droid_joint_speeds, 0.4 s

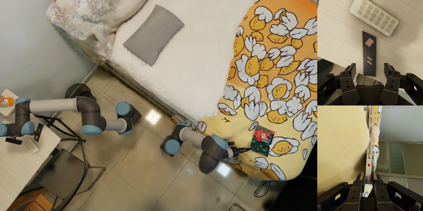R joints -263 -60 135 -244 -50 -100, 354 -726 -68, 73 -67 -14, 14 -5 99, 13. L joints -46 -70 61 -81 -90 -71, -529 618 93, 0 0 -100, -41 91 0, 54. Camera -13 -123 1558, 12 10 -99, 61 -79 0

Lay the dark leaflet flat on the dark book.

[0.00, -0.28, 0.00, 0.34, 0.00, 0.01, 1.00, 0.00, 0.00, 0.00, 0.00, 0.00, 0.00, 0.37]
